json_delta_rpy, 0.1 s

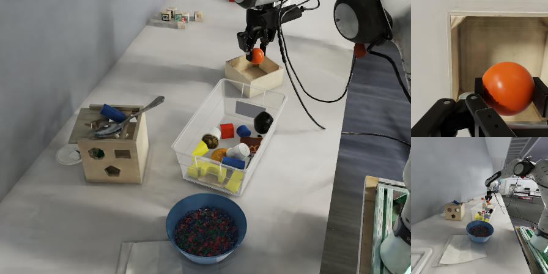R 500 -481 95, 0 0 -100, 61 79 0, 50. Camera 262 775 893, 23 -71 -67, -95 -31 0

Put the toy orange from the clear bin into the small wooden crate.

{"arm": {"position": {"x": -0.1, "y": 0.3, "z": -9.6}, "grip": 0.10}}
